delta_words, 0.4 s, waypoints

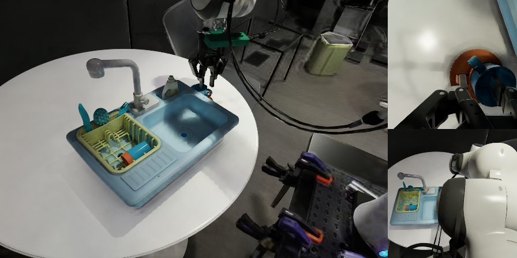R 92 462 693, 5 97 -24, -91 -5 -42, 32. Camera 547, 7 70 71, 99 -10 0

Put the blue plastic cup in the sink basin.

R left 4 down 17 away 6 tipaway 1 ccw 1 open 1
